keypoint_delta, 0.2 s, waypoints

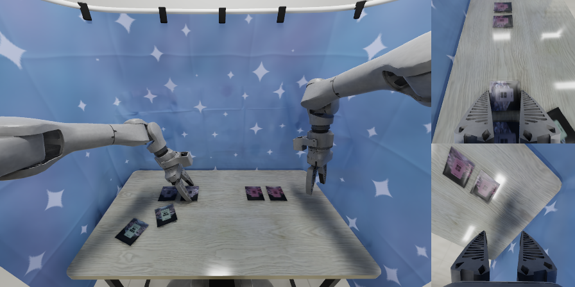R 417 483 479, 14 97 -20, 82 0 57, 97. L -123 577 540, 39 92 0, -1 0 -100, 84. Base. Camera 597, 0 50 87, 100 0 0

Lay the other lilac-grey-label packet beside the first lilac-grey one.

R500500500496500498504500503 L500500500500500504500500495 B500500500
